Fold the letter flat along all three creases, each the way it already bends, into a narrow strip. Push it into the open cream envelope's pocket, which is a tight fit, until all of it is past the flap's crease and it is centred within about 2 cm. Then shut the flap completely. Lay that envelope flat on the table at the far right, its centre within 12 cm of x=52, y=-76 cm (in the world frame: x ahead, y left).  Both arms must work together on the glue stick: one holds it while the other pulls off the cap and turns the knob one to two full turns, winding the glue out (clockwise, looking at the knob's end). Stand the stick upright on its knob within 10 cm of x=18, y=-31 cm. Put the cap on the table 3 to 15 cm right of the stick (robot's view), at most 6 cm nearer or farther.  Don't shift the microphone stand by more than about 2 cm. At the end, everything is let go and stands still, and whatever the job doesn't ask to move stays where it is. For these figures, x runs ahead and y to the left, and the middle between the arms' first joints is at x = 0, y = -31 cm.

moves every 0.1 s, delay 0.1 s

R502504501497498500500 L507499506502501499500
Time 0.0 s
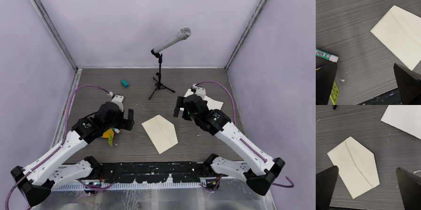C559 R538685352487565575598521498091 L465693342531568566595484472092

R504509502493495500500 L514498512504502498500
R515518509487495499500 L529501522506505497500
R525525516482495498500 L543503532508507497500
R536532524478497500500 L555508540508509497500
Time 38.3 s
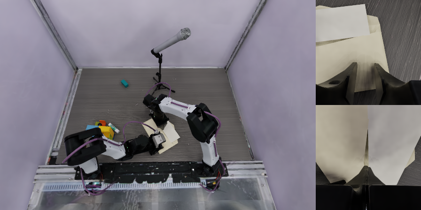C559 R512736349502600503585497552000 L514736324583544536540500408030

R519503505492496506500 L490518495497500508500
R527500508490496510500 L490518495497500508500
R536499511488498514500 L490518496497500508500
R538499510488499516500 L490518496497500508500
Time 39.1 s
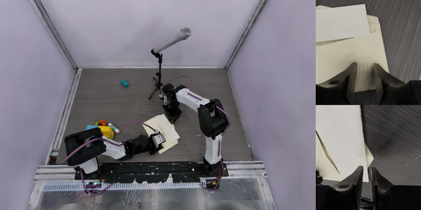C559 R528734359487599493586514549018 L514736324583544536540500408030

R498506488495497504523 L490518495497500508500
R498506488495498503505 L490518495497500508500
R499506488495498502500 L490518496497500508500
R499506489496498502500 L490518495497500508500
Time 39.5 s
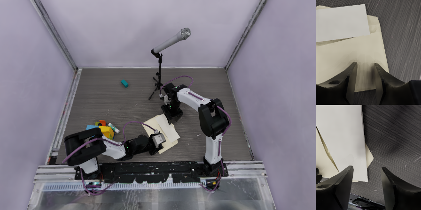C559 R528734359485598492585517550045 L514736324583544536540500408030

R499505490496499502500 L490518495497500508500
R499503494 L490518496497500508500
R499501498 L490518495497500508500
L490518495497500508500
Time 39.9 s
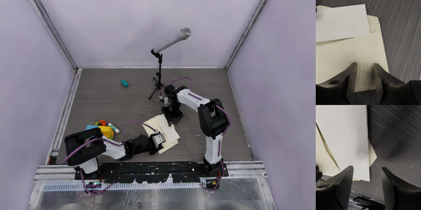C559 R528736356484598488584520550045 L514736324583544536540500408030

L490518495497500508500
L490518496497500508500
L490518496497500508500
L490518495497500508500
L490518495497500508500
L490518496497500508500
R498500500501501498500 L490518496497500508500
R496501499502501497500 L490518495497500508500
R491501496503502495500 L490518495497500508500
R486501493504503492500 L490518495497500508500
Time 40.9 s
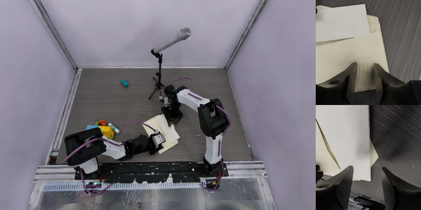C559 R527736356483598487584521550045 L514736324583544536540500408030

R480501489505503491500 L490518496497500508500
R477501488506503489500 L490518495497500508500
R476501489507503489460 L490518496497500508500
R476501490508504489460 L490518496497500508500
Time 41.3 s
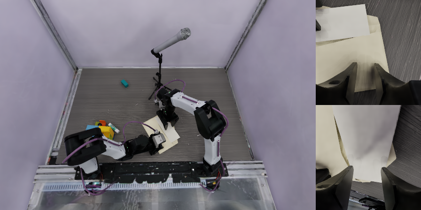C559 R521736350490599489584514552039 L514736324583544536540500408030

R476503494508504490467 L490518496497500508500
R476504498508503492500 L490518495497500508500
R480507503507503494500 L490518495497500508500
R485513505505503494500 L490518496497500508500
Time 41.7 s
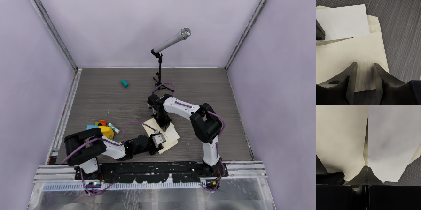C559 R514736345496600495584506554000 L514736324583544536540500408030

R494516507503503494500 L490518495497500508500
R498516509503502495500 L490518495497500508500
R501512512503502497500 L490518495497500508500
R504509512503501497500 L490518496497500508500
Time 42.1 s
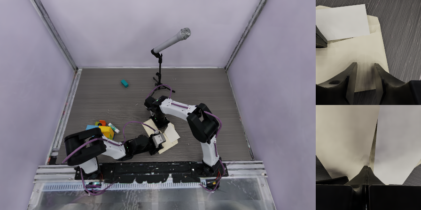C559 R512738344499600496585503553000 L514736324583544536540500408030

R507509512502501497500 L490518496497500508500
R510509511502501496500 L490518496497500508500
R511509511502501496500 L490518495497500508500
R512509511501502496500 L490518495497500508500
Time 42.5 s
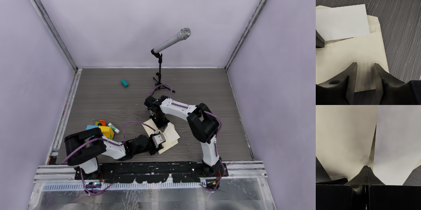C559 R512738346498600497585503553000 L514736324583544536540500408030

R510509508501501496500 L490518496497500508500
R508509506501501496500 L490518495497500508500
R507509505501500496500 L490518495497500508500
R506508505501500496500 L490518496497500508500
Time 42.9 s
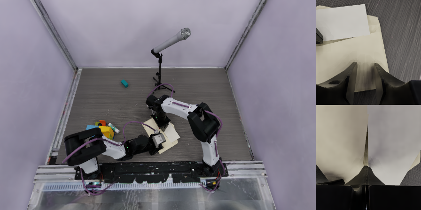C559 R514738347498600497585503552000 L514736324583544536540500408030

R506508505501500496500 L490518496497500508500
R506508505501501496500 L490518495497500508500
R505507504501501496500 L490518495497500508500
R505507503500501497500 L490518495497500508500
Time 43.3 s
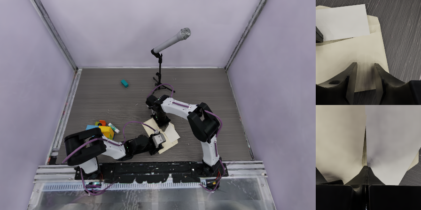C559 R514739348499600498585502553000 L514736324583544536540500408030

R503506502 L490518495497500508500
R501503501 L490518495497500508500
L490518495497500508500
L490518495497500508500
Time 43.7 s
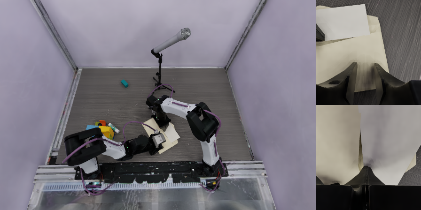C559 R515740348501600498585500553000 L514736324583544536540500408030

L490518496497500508500
R501499500 L490518495497500508500
R502497500500500499500 L490518495497500508500
R507494503 L490518496497500508500
R511491506500499498500 L490518496497500508500
R519491513501498498500 L490518496497500508500
R527490519502497498500 L490518495497500508500
R531491521502498499500 L490518495497500508500
R532491520502498499500 L490518496497500508500
